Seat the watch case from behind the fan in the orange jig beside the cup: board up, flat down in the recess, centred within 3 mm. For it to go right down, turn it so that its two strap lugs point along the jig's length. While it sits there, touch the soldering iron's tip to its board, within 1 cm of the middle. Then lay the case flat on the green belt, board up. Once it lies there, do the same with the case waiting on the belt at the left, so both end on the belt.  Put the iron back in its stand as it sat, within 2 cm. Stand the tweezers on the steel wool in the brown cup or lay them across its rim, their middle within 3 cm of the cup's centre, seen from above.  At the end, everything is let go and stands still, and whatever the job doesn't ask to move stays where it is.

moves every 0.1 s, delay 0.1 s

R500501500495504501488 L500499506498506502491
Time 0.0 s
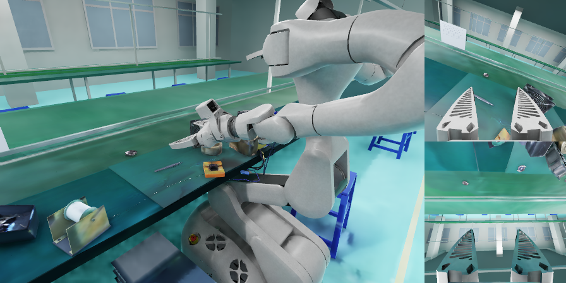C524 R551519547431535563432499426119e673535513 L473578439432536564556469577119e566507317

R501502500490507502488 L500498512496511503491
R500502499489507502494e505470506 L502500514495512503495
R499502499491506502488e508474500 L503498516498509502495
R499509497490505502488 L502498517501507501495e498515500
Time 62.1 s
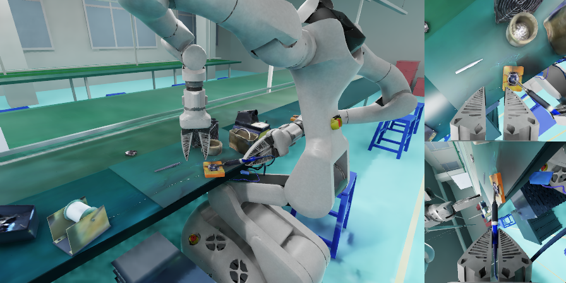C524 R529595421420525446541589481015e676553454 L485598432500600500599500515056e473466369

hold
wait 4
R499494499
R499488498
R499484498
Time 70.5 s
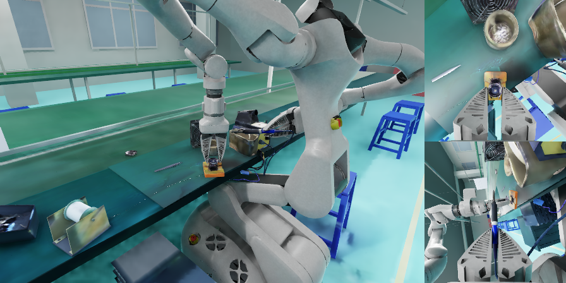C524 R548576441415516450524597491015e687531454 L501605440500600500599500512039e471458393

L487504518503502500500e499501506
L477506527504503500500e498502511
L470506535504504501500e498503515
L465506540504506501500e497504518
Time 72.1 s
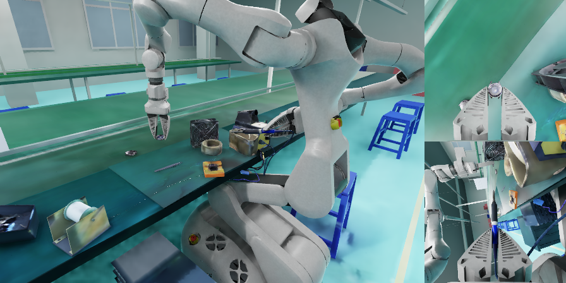C524 R548576441415516450524597491015e687531454 L439602490497600508599504487039e470469422

L472494503495495499500e502516521
L477496500496494499500e502515518
L482497499497494499500e502514515
L487497498497494498500e502512513
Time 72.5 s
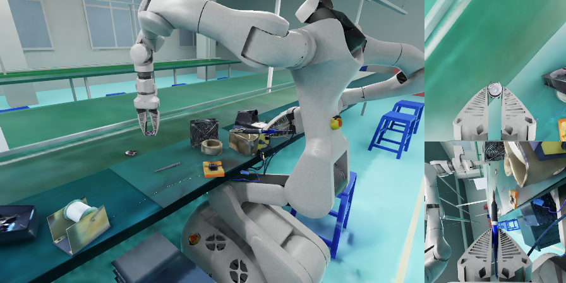C524 R548576441415516450524597491015e687531454 L429598492498600503600502494039e471474430

L491498497497495498500e502511512
L494500497498496499500e502508508
L496501498e501504505
L497502499e500502502
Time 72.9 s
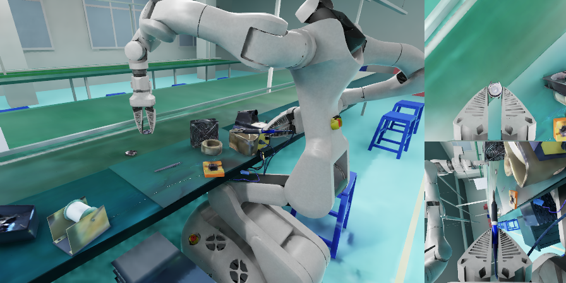C524 R548576441415516450524597491015e687531454 L426596491500600501600500500039e471477434

L497502499
L498502499
L498501499
L498502499
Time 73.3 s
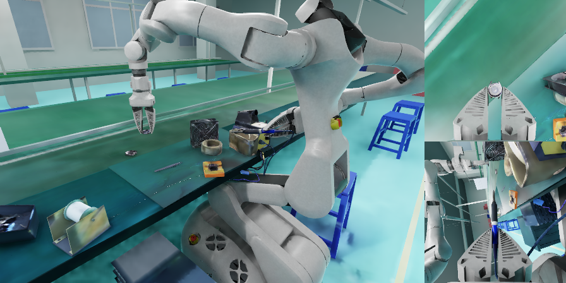C524 R548576441415516450524597491015e687531454 L426596491500600500600500501039e471478434

L499502499
hold
hold
L499506500
L499512500
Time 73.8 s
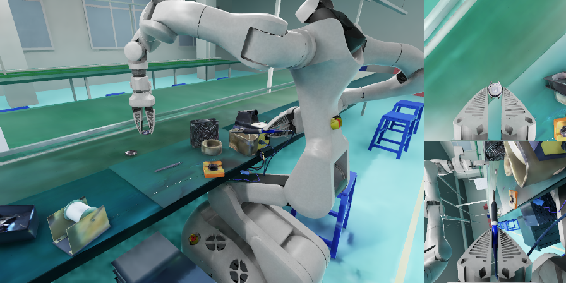C524 R548576441415516450524597491015e687531454 L425597491500600500600500501039e471478434

L500514500
L501514501
L502515501
L502515501e503504506
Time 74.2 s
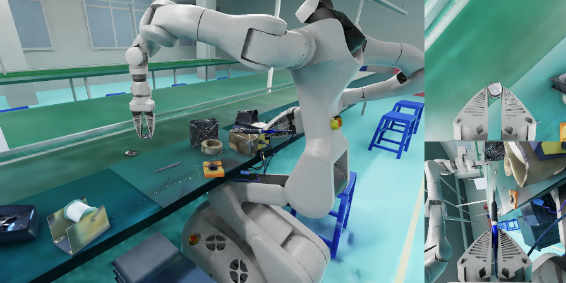C524 R548576441415516450524597491015e687531454 L425602491499600499600501500039e471481435

L502515501e503504507
L499510505
L500507503
L502507501
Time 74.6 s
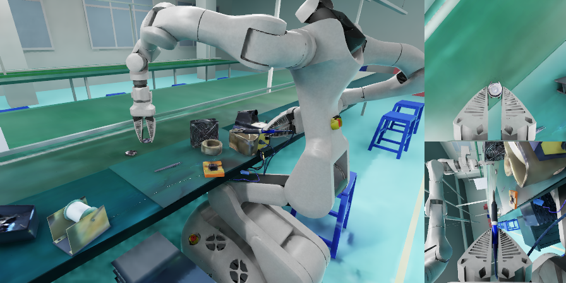C524 R548576441415516450524597491015e687531454 L425607491500600500600500500039e471483437

L501506501
L501507502
L502507502
L502507502
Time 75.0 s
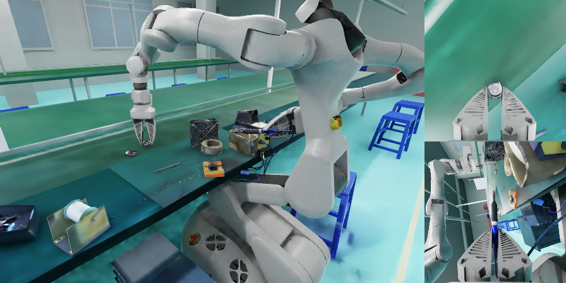C524 R548576441415516450524597491015e687531454 L425610490499600499600501500039e471484437

L502506502e503501505
L502506502e504500506
L499502504
L499501504
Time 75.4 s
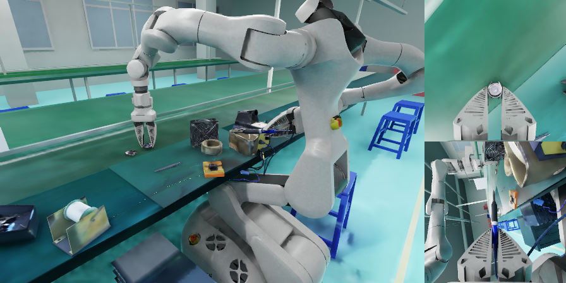C524 R548576441415516450524597491015e687531454 L425613490500600499600500500039e472485438

L500502502
L501502501
L501502500
L501502501
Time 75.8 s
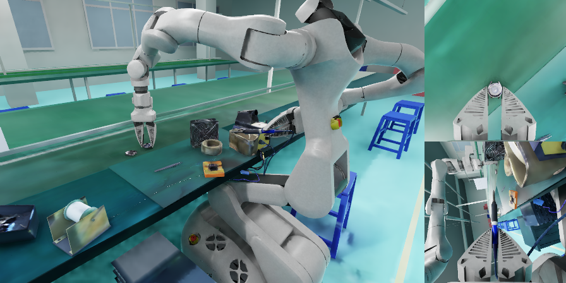C524 R548576441415516450524597491015e687531454 L425613491500600500600500500039e472486439

L501502501
L501501501500499500518
L501501501500499500518
L501500500500500500512
hold
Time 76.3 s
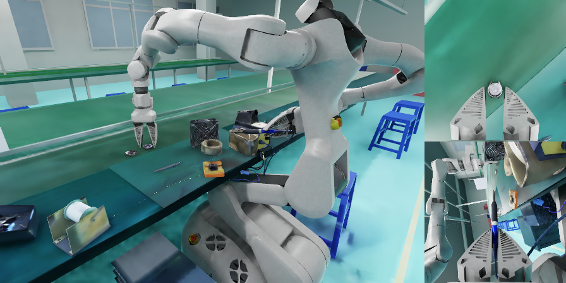C524 R548576441415516450524597491015e687531454 L425614491500600500600500501055e472486439

hold
hold
hold
L500493500
L500488500
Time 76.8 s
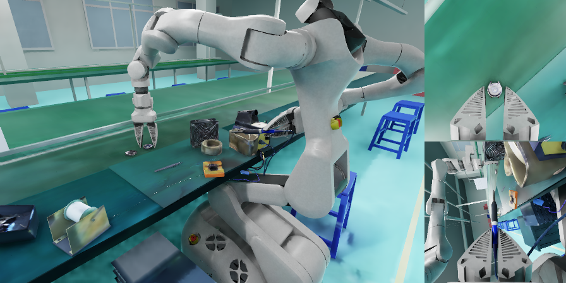C524 R548576441415516450524597491015e687531454 L425613491500600500600500501055e472485439

L500485500
L500484499
L499486498
L499492498
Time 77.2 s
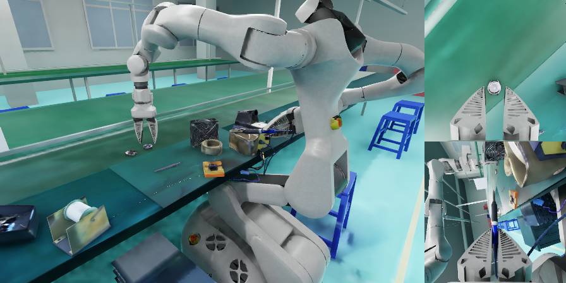C524 R548576441415516450524597491015e687531454 L426608492500600500600500501055e472482438

L498498498e504497503
L499500498e504498504
L499498504
L499498503
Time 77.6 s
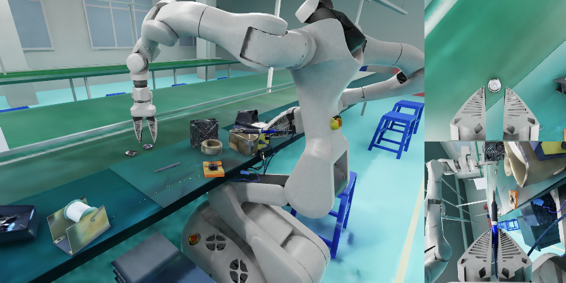C524 R548576441415516450524597491015e687531454 L426607490500600499600500501055e473481439

hold
hold
L498500499500508500500
L497500498500516500500
L496500495500519499500
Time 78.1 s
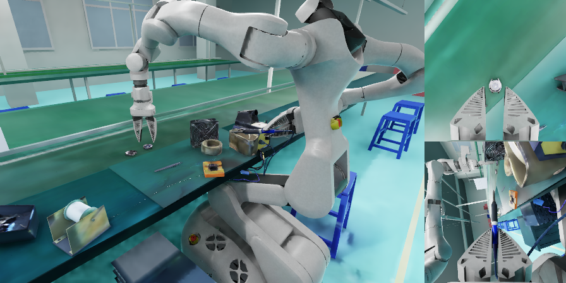C524 R548576441415516450524597491015e687531454 L425607491499600500600501493055e473480438

L495499493500519499500
L493499491500519500500
L492500490501520500500
L491500489501519499500
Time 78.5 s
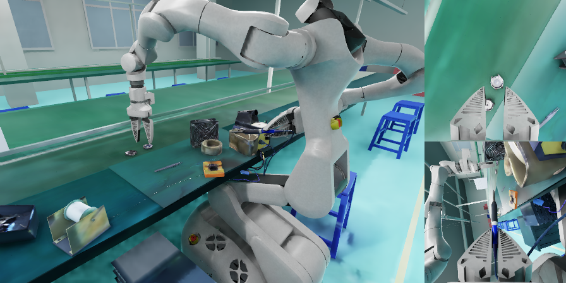C524 R548576441415516450524597491015e687531454 L422607488499600500594500466055e472478435

L492500488500518499500
L495500492500512500500
L496500492500510500500
L493500491500512500500
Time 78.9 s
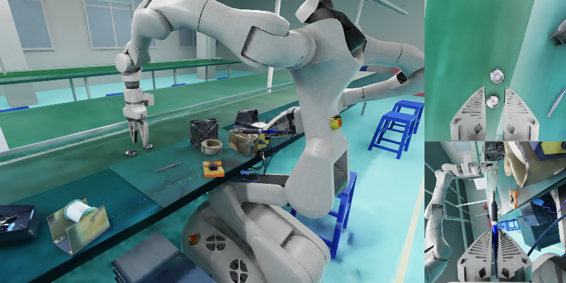C524 R548576441415516450524597491015e687531454 L419607484500600500585500447055e470477430

L493500491500513499500
L494500491500511499500
L494501491500510500500
L495500492500510500500
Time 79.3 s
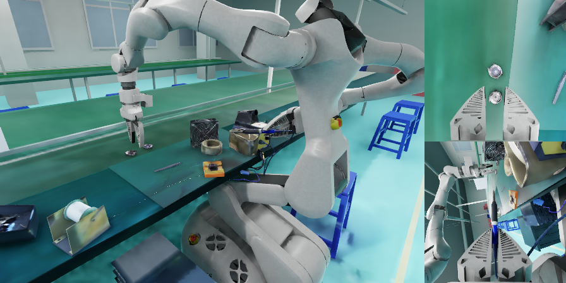C524 R548576441415516450524597491015e687531454 L416607481500600501575500433055e468478428

L496500493499509500500
L497500495499505500500
L497501495500505500500
L496502494500506500500
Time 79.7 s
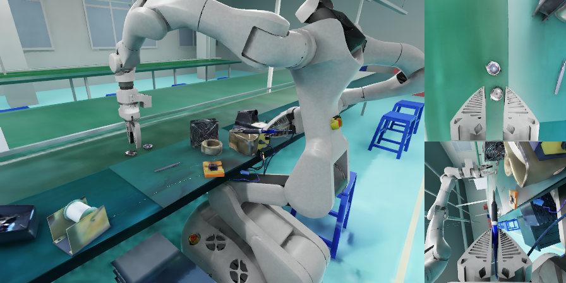C524 R548576441415516450524597491015e687531454 L415607480500600500567500426055e467478427

L496501494500507500500
L496501494499507500500
L497501493499506500500e501501503
L498502494499505500500
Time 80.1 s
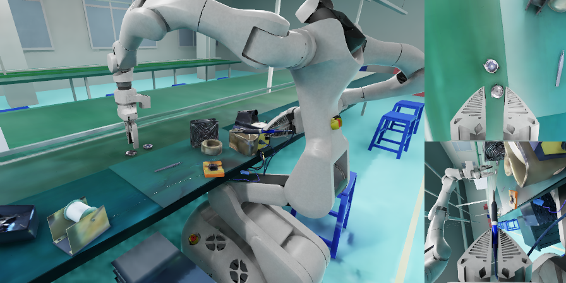C524 R548576441415516450524597491015e687531454 L413607477500600500560500420055e467478426

L498499499501507500500
L496500498500508500500
L495500495500508500500
L497502494500508500500
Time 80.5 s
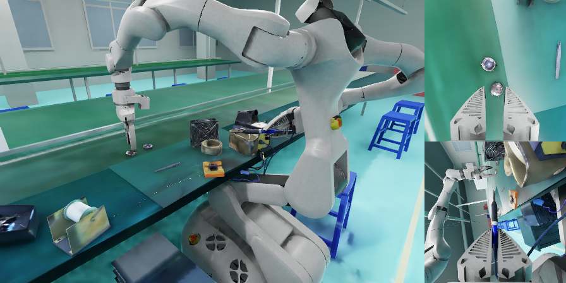C524 R548576441415516450524597491015e687531454 L412607477499600501551501414055e467479426

L498502494499507500500
L497502495499511500500
L497502494499517499500
L500502496500512499500
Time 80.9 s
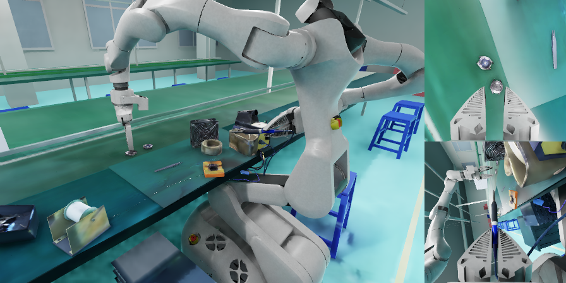C524 R548576441415516450524597491015e687531454 L411607475499600500538500408055e466480426

L501503498500504500500
L501502499
hold
L498500498
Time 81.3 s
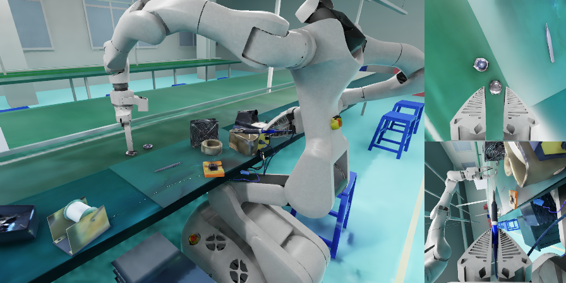C524 R548576441415516450524597491015e687531454 L411607475500600500531500405055e466481426

L498501498
hold
hold
hold
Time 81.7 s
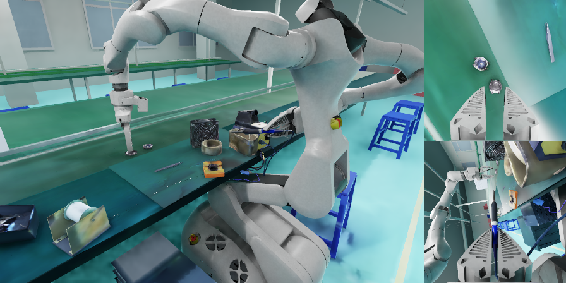C524 R548576441415516450524597491015e687531454 L411607474500600500531500405055e466481426

hold
L500502500
L500505500
L500507499
L500508499
L500508499
L501508499
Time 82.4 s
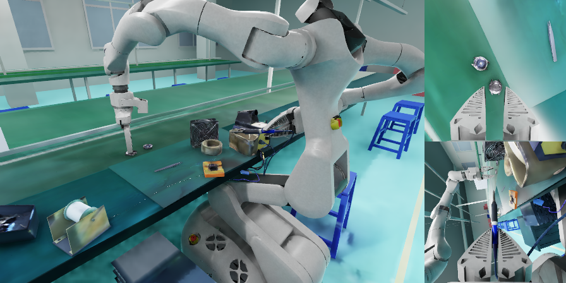C524 R548576441415516450524597491015e687531454 L411609474499600500531501405055e466482426

L501508499
L500508499
L500507499
L501506500
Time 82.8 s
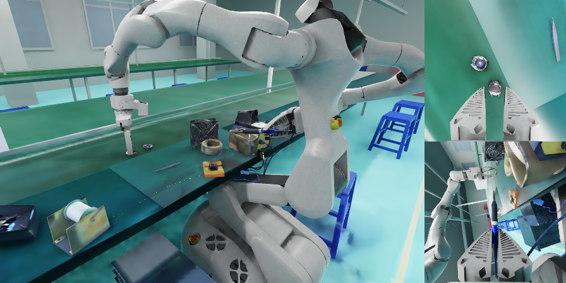C524 R548576441415516450524597491015e687531454 L411612474499600500532500405055e466484427

L501505500
L501505500
L501504500
L501503500
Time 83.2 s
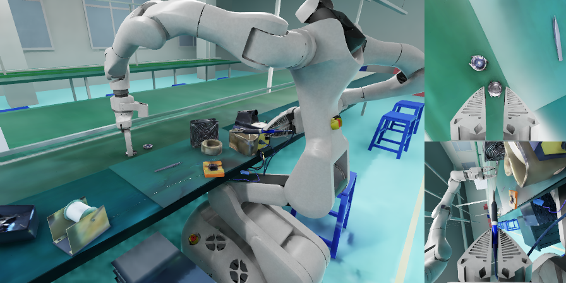C524 R548576441415516450524597491015e687531454 L411613474499600500532500405055e465485427

L501502500
L501502500
L501501501500501499495
L501501500500501499495
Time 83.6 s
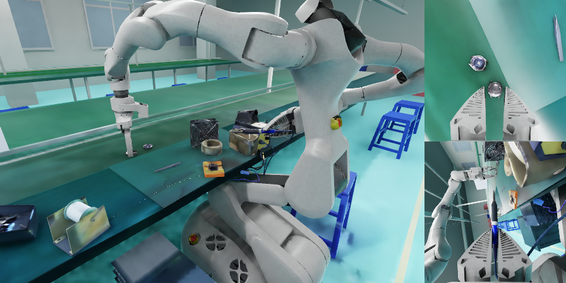C524 R548576441415516450524597491015e687531454 L410614474499600500532500405055e465485427

L502501500500500499492
L501500500500500500492
L501500500500500500492
L499499501500500500492
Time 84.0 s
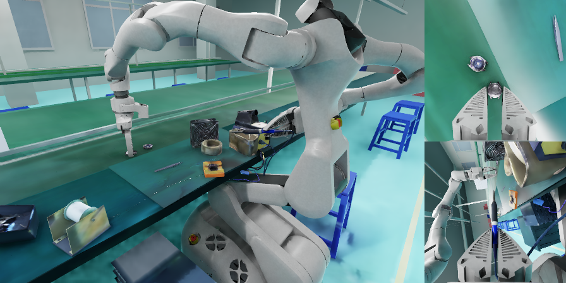C524 R548576441415516450524597491015e687531454 L411614474500600500531500405042e465486427

L498499500500500500492
L500500500500500500492
L502500501500500500495
L501500501500500500495
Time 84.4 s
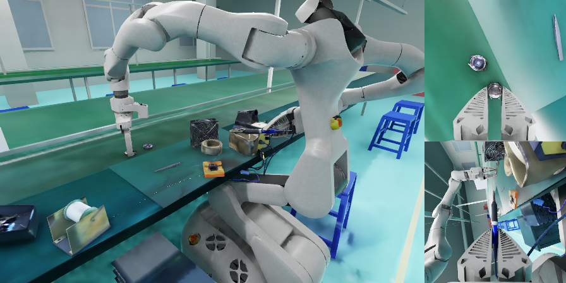C524 R548576441415516450524597491015e687531454 L411614474500600500531500405039e465486427

L498493501500500500506
L499487501
L501488502
L501488501
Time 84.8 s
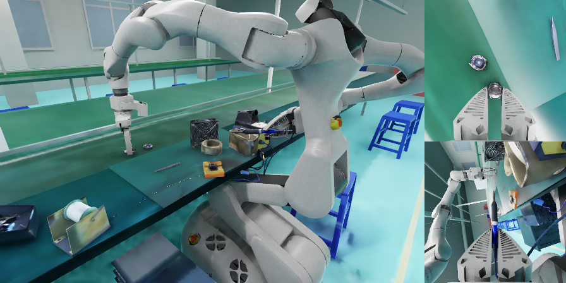C524 R548576441415516450524597491015e687531454 L410612474500600499531500405039e466484427

L502486501
L502486501
L502491501
L502497501
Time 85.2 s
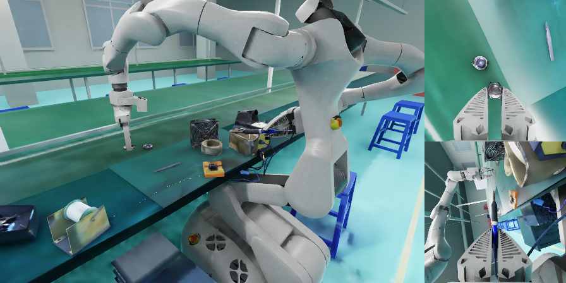C524 R548576441415516450524597491015e687531454 L410607474500600500531500405039e466482426

L502499500
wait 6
L502499501500492500500
L504499503500484500500
L505498502500481501500
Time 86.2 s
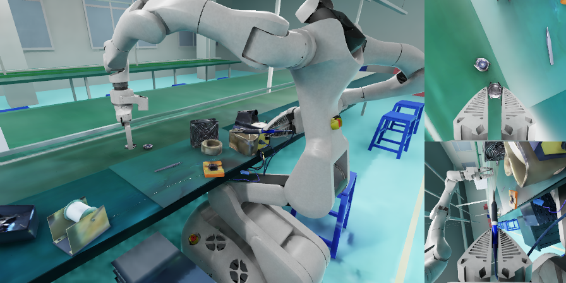C524 R548576441415516450524597491015e687531454 L412606475501600500538500407039e466480426

L508497502500481501500
L510497502500482501500
L511498500500484500500
L510499499500487500500
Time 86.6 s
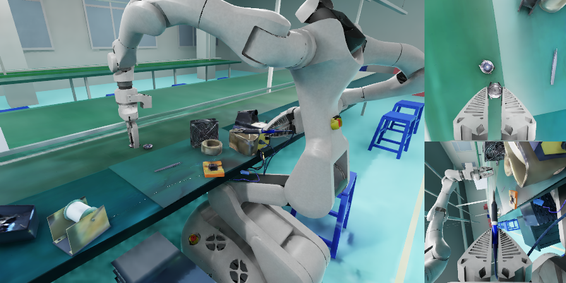C524 R548576441415516450524597491015e687531454 L416606476501600500560500420039e467475424

L509499499500489501500
L510499498500490501500
L512499497500490501500
L511499497500491501500
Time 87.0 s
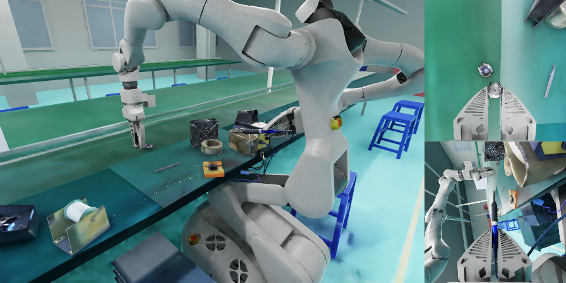C524 R548576441415516450524597491015e687531454 L422606476501600501572500430039e468472422

L511500496500492501500
L511500495501492501500
L511500495501492501500
L511499495500493500500
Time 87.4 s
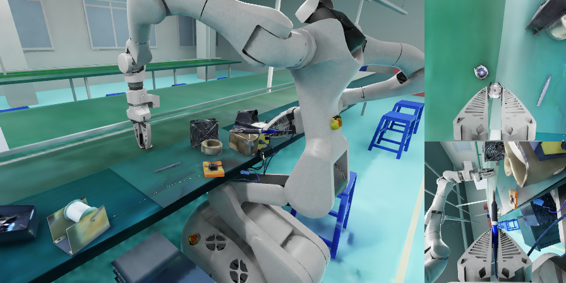C524 R548576441415516450524597491015e687531454 L427606474501600502579500439039e469468420

L512499495500493500500
L509499497500494501500
L508499496500495501500
L510499496500495501500
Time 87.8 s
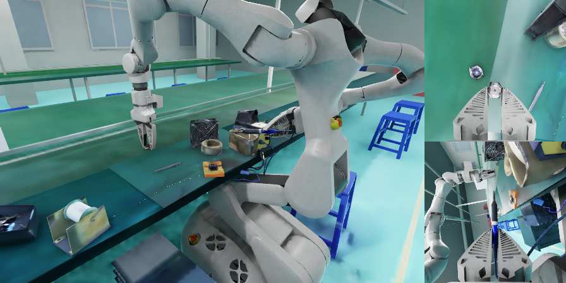C524 R548576441415516450524597491015e687531454 L432606472501600502584500446039e469466417

L511500495500495501500
L511500494500495501500
L512499494500495500500
L512499494500495500500
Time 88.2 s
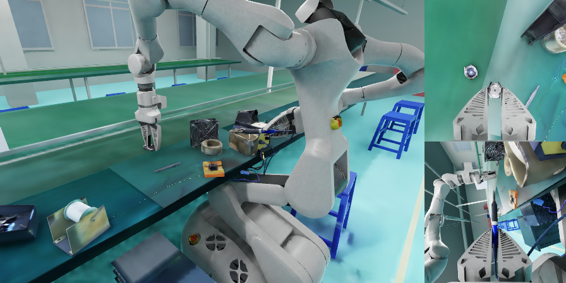C524 R548576441415516450524597491015e687531454 L438606470501600502588500452039e470464415

L511499494500494501500
L507499496500496501500
L507499495500497501500
L509500494500496501500
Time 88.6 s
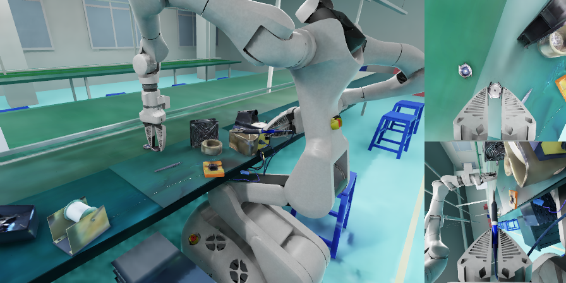C524 R548576441415516450524597491015e687531454 L443606469501600502591500458039e470463412

L511499493500496501500
L511499493500496501500
L511499493500496500500
L511499493500496500500
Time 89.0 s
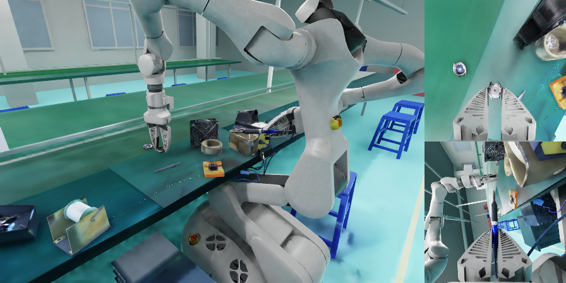C524 R548576441415516450524597491015e687531454 L448606466501600502593500463039e470462409

L510499494500496501500
L508499494500496501500
L509499493500497501500
L510499493500497501500
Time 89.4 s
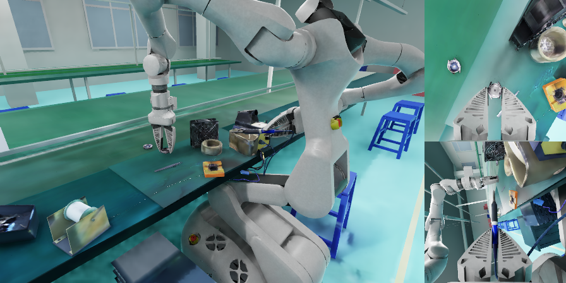C524 R548576441415516450524597491015e687531454 L453606464501600502595500468039e470461406

L511498493500496500500
L511498493500496500500
L510498493500496501500
L511499493499497501500
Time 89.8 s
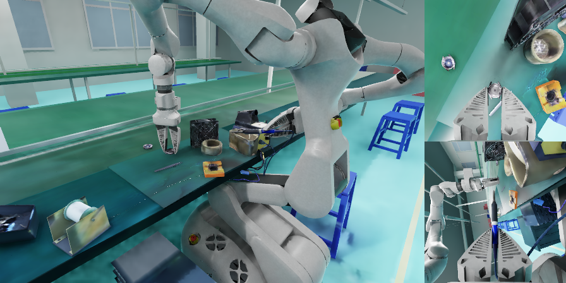C524 R548576441415516450524597491015e687531454 L458606461501600503596500473039e470461403

L511499492499497501500
L508499493500497501500
L508498493500497501500
L510499492499497500500
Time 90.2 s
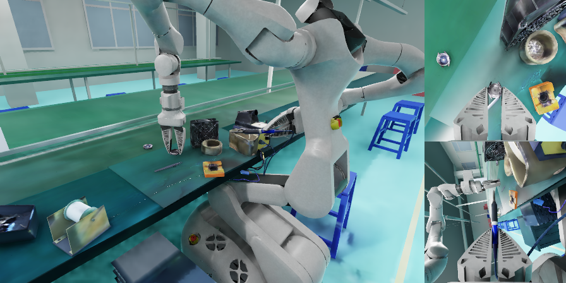C524 R548576441415516450524597491015e687531454 L463605459500600503597500478039e470460401

L510499491499497500500
L510499491500497501500
L510499491500497501500
L511499491499497501500
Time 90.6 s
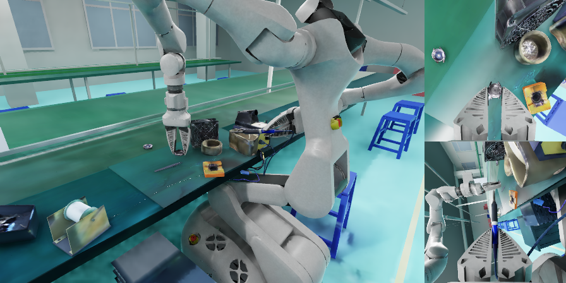C524 R548576441415516450524597491015e687531454 L468605456501600503598500482039e470459399

L511499492499497501500
L508499493500497501500
L508499494500497500500
L510498494500497500500
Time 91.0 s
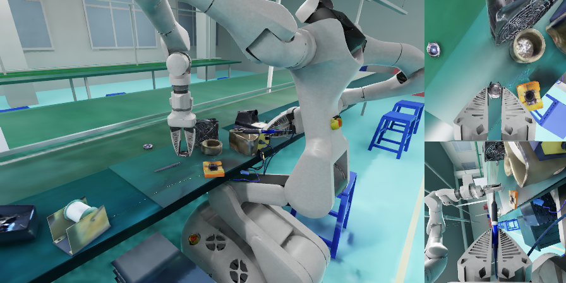C524 R548576441415516450524597491015e687531454 L473604453500600502599500487039e471458397

L511498494500497501500
L511498494500497501500
L511498494500497501500
L511498494500497501500
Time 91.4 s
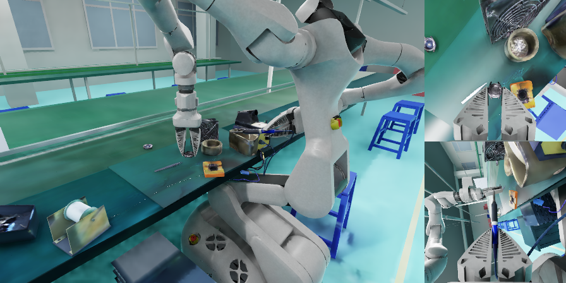C524 R548576441415516450524597491015e687531454 L478604451500600502600500491039e472457396

L510498494500497500500
L508499495e500500495
L509499495500498501500
L511499494500497501500
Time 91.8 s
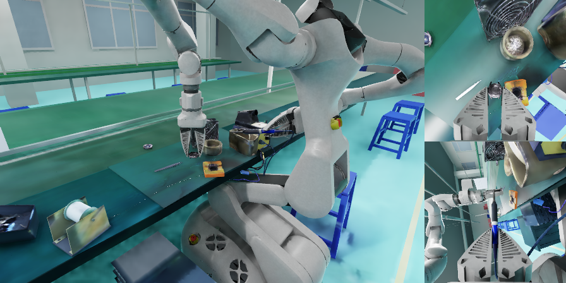C524 R548576441415516450524597491015e687531454 L483603448501600501600500495039e473456394

L511499494500496501500
L511498494500497500500
L511498494500497500500
L510499494500497501500
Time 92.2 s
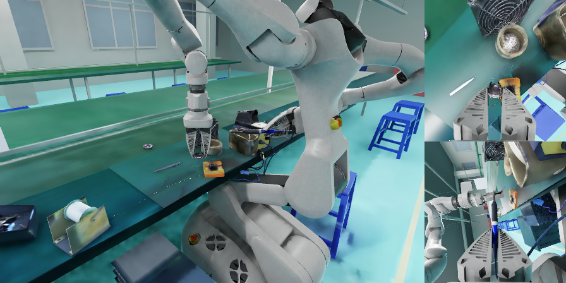C524 R548576441415516450524597491015e687531454 L488603446501600501600499500039e473455393

L510499494500497501500
L509499494499497501500
L504499497e497504496
L503501498e495506496
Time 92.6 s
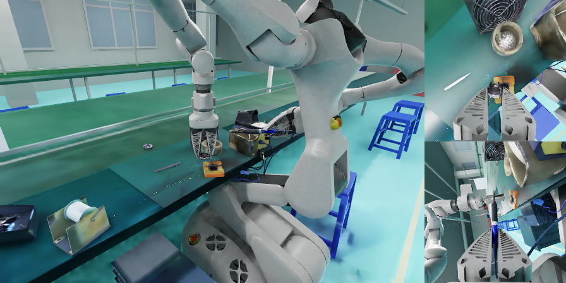C524 R548576441415516450524597491015e687531454 L492602444500600501600500504039e474454392

L507504495500499499500
L508504494500498500500
L507503496
L506502497499498500500
